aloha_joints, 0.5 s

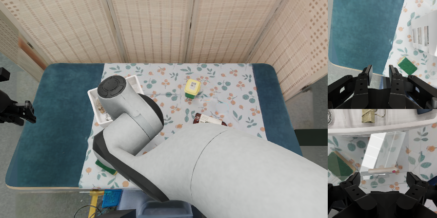R joints 45 -1 -3 -133 -1 132 -19, 377 81 209, 0 -1 -100, 27 -96 1, 85. L joints 30 -24 -6 -135 -3 111 -30, 390 415 356, 0 0 -100, 17 -99 0, 32. Camera 151 -25 872, 43 -1 -90, -6 -100 -1
[0.523, -0.417, -0.110, -2.348, -0.045, 1.931, -0.517, 0.37, 0.778, -0.009, -0.058, -2.328, -0.009, 2.306, -0.326, 1.00]

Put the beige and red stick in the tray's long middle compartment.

[0.523, -0.417, -0.110, -2.348, -0.045, 1.931, -0.517, 0.37, 0.764, -0.001, -0.046, -2.325, 0.005, 2.312, -0.346, 1.00]
